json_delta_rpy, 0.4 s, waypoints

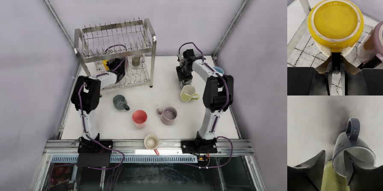R 433 -252 75, 34 6 -94, 18 -98 0, 37. L 533 247 112, 78 52 -35, 56 -83 2, 12. Camera -125 2 848, 50 2 -87, 0 -100 -2

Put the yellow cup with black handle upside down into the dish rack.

{"right": {"position": {"x": 0.1, "y": 0.0, "z": 0.2}, "grip": 0.42}, "left": {"position": {"x": -0.8, "y": 5.8, "z": -14.9}, "rotation": {"roll": -2.4, "pitch": 6.2, "yaw": 0.2}, "grip": 0.00}}
